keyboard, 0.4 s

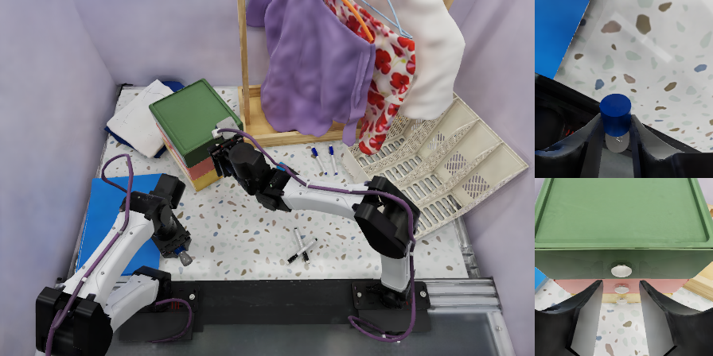R -122 773 504, -56 23 79, 81 -1 58, 40. L -228 892 267, -7 99 8, 79 1 62, 26. Camera 973, 1 88 48, 100 -1 0

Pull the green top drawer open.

R> a4 w2 L> x26
